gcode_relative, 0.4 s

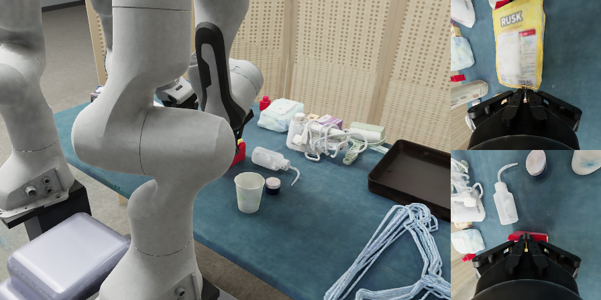R 424 -48 62, 38 -1 -93, -92 6 -38, 1. L 419 132 61, 36 -8 -93, -93 6 -37, 1. Camera -321 -693 653, 63 58 -52, 68 -74 1

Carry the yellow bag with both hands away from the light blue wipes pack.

T1 G91 G1 X-0.4 Y-9.1 Z0.5 A0.0 B0.1 C0.2 S0.0
T2 G91 G1 X-0.1 Y9.4 Z0.4 A0.0 B0.0 C0.0 S0.3
